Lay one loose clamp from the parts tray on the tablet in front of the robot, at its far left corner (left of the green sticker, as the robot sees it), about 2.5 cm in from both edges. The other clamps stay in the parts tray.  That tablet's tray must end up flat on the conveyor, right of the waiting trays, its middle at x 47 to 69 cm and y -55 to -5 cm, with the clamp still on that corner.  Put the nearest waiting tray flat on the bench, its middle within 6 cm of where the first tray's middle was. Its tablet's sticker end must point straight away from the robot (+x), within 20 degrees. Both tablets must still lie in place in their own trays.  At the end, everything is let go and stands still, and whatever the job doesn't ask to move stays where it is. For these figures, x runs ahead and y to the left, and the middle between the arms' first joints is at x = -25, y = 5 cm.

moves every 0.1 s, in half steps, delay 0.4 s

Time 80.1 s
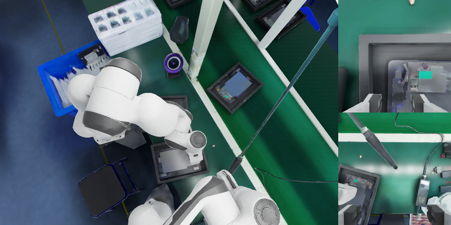C574 R557697222502600500547499412078e453612169 L523759275497600501520501402034e459617295

L453490509498502493500
L455492508498502493500
L459492507498500493500
L465492506498500493500
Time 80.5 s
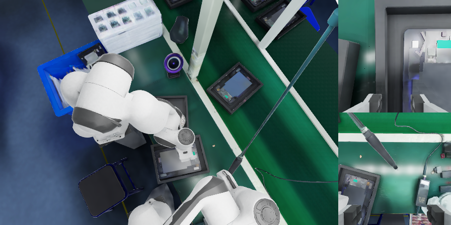C574 R557697222502600500547499412078e453612169 L511760278497600501520502402034e455614297

L475492503498500493500
L480492502498500493500
L483494502498500493500
L483494502498500493500
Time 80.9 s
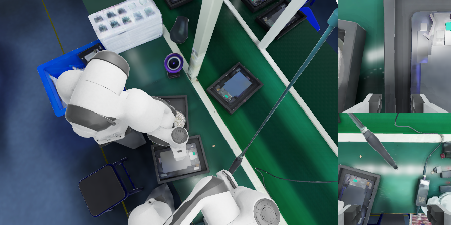C574 R557697222502600500547499412078e453612169 L505760280497600501520502402034e452613298

L480494502498500493500
L486494502498500493500
L490494500498500493500
L496492499498502493500
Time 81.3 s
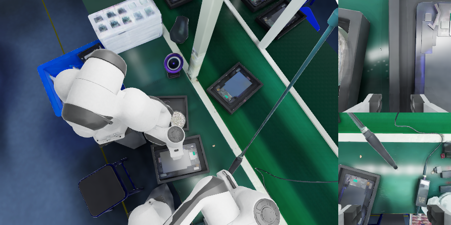C574 R557697222502600500547499412078e453612169 L502760281497600501520502402034e450612298

L501492498498502493500
L501494498498500493500
L502494497498500493500
L501496498
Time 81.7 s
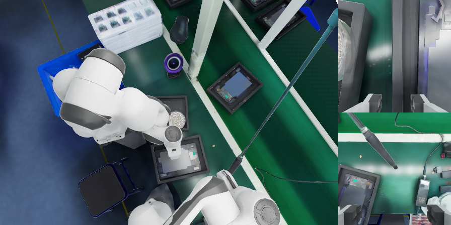C574 R557697222502600500547499412078e453612169 L499760281497600501520502402034e449612298

hold
hold
hold
hold
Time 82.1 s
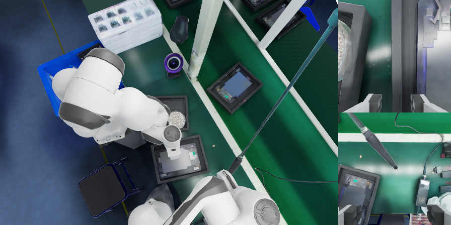C574 R557697222502600500547499412078e453612169 L499759281499600501520501402034e449612298

hold
hold
L500508500
L498518499
